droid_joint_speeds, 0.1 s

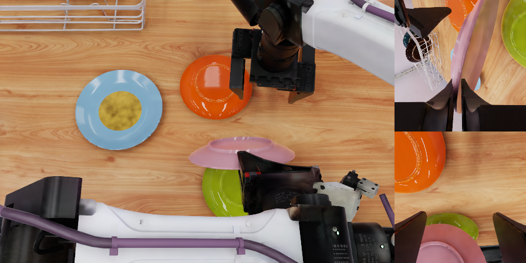R joints 35 108 85 -59 7 41, 292 -100 91, 18 -3 -98, -10 -99 1, 84. L joints -89 118 100 -71 -53 -1, 144 -54 164, 80 2 -60, -60 -3 -80, 4. Camera -8 14 698, 35 2 -94, 1 -100 -1

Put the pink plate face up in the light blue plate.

[0.01, -0.06, -0.01, 0.04, 0.04, -0.04, 0.00, 0.32, -0.51, -0.11, 0.01, 0.45, -0.09, 1.00]
